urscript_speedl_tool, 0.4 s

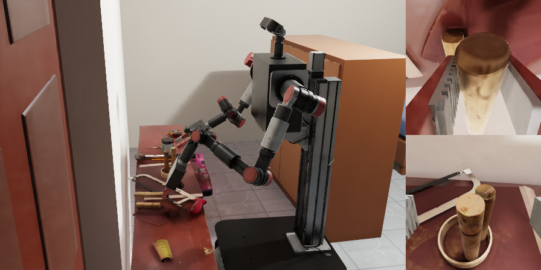R -119 728 1877, -86 48 -18, -21 -1 98, 70. L -159 816 1519, -47 88 2, -4 0 -100, 23. Camera 889, 0 34 94, 100 0 0

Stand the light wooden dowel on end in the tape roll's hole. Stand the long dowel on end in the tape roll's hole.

speedl(in_tool([0.042, 0.000, -0.038, 0.00, 0.00, 0.00]), a=5) # right
rq_move(1) # right
speedl(in_tool([0.000, 0.000, 0.000, 0.00, 0.00, 0.00]), a=5) # left
rq_move(208) # left
